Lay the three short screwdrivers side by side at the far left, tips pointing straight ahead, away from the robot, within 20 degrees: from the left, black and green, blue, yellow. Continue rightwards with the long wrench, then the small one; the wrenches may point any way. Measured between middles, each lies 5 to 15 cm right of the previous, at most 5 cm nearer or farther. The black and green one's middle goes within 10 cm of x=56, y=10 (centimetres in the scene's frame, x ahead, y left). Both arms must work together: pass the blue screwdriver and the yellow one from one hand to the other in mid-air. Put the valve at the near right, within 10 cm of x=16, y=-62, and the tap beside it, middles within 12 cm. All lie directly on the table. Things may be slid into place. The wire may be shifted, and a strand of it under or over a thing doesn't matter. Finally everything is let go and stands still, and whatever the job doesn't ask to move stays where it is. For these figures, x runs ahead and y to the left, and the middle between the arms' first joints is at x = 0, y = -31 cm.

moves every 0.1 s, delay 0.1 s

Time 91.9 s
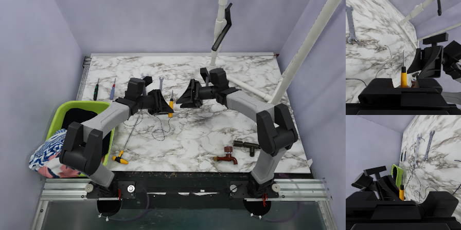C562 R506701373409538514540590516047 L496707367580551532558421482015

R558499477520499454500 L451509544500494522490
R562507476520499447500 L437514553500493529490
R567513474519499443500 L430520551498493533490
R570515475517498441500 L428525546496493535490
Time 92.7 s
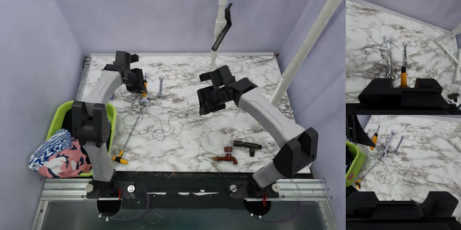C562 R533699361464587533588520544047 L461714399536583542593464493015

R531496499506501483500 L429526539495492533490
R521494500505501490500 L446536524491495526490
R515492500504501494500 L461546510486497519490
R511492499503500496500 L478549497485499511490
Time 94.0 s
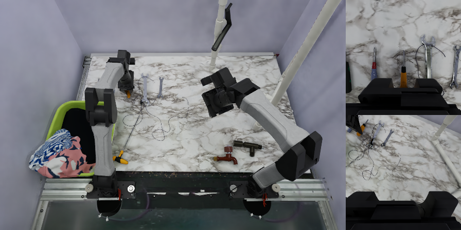C562 R542698360481590539590500544047 L439735410499596528600501501015

R499502500 L498508502500499499526
R499502500 L498507501500499499526
R499502500 L499504501500499499525
hold
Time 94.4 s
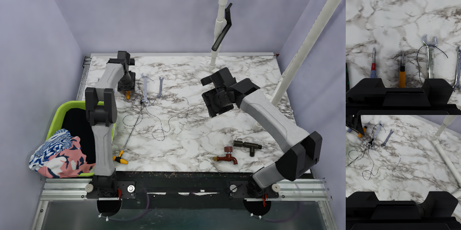C562 R542698360481590539590500544047 L438737411499596528600501502042

L502500501
L502499500
L502499500
L502499500
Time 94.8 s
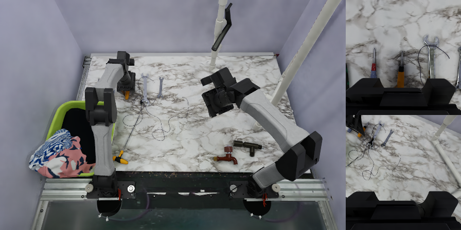C562 R542698360481590539590500544047 L438738411499596528600501502041

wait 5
L501493501501500500500
L501488501503500500500
L501472503506500500500
L500456505510500500500
L500439501511500500500
L500426497510500500500
L500425486505500500500
L500429479500500500500
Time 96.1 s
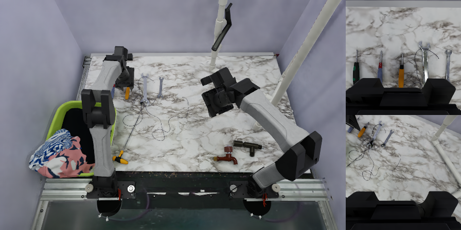C562 R542698360481590539590500544047 L438725412499594535600500502041

L499445475497500500500
L499458474495500500500
L499473478495500500500
L499480484497500500500
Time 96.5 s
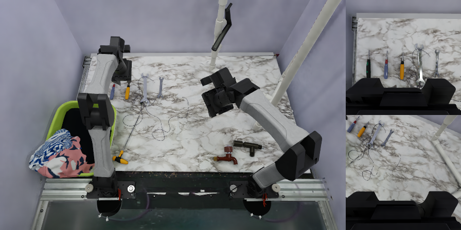C562 R542698360481590539590500544047 L438712408499594534600500502041

L500484489
L500486493
L500486495
L500485497
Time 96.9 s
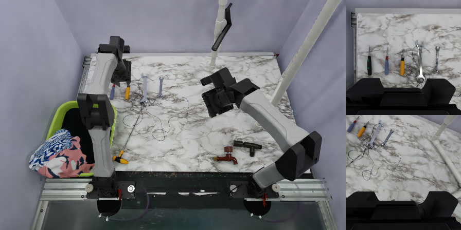C562 R542698360481590539590500544047 L438711405499595530600501502041

L500486498
L500486499
L500489500
L500493501
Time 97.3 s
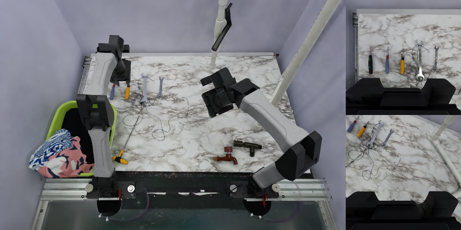C562 R542698360481590539590500544047 L438709405499595531600500502041

hold
L501503500
L501504499
L500504500
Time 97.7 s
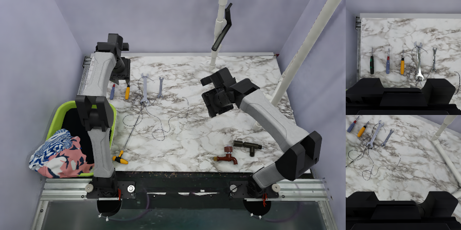C562 R542698360481590539590500544047 L438706405499594533600500502041

L500504500
L500504499
L500504499
L500504499
L500504499
L500504500
L500504500
L500504499
L500503500
L500503500
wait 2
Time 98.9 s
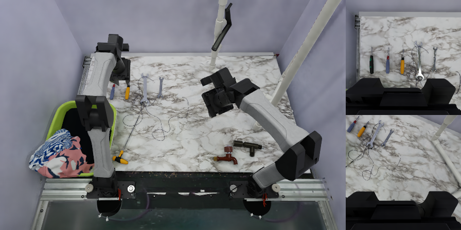C562 R542698360481590539590500544047 L438707405499595533600500502041

hold
hold
hold
hold
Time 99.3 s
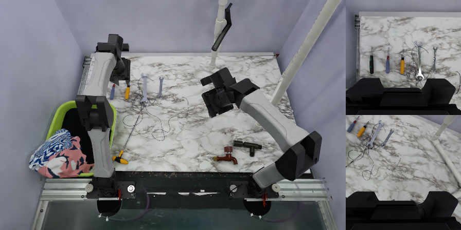C562 R542698360481590539590500544047 L438707405499595533600500502041

done
